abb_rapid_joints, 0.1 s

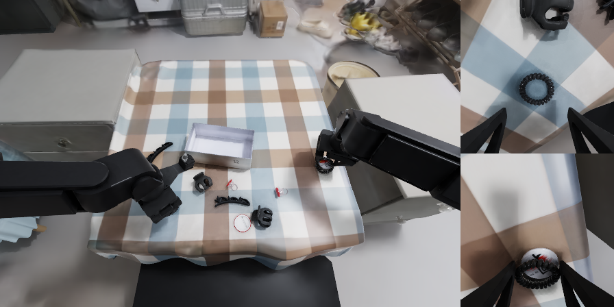R joints -38 41 66 -96 -74 -67 65, 499 -255 18, 2 0 -100, -31 -95 -1, 50. L joints 48 -50 -97 123 54 32 -71, 359 188 56, 0 -1 -100, -75 -66 0, 69. Torso joints 219. Base. Camera 216 24 545, 49 0 -87, 1 -100 0
T_ROB_R: MoveAbsJ [-38.1,40.7,66.0,-96.3,-73.5,-66.8,65.4], vmax, fine, tool0;
T_ROB_R: g_MoveTo 50.2;
T_ROB_L: MoveAbsJ [48.2,-50.1,-97.2,123.4,54.4,31.7,-71.4], vmax, fine, tool0;
T_ROB_L: g_MoveTo 69.2;
Set_torso [218.9];
Set_base [0.0,0.0,0.0];

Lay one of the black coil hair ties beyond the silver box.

T_ROB_R: MoveAbsJ [-38.6,41.0,66.5,-97.2,-73.4,-67.7,66.5], vmax, fine, tool0;
T_ROB_R: g_MoveTo 30.9;
T_ROB_L: g_MoveTo 70.9;
Set_base [-0.2,-0.1,0.0];
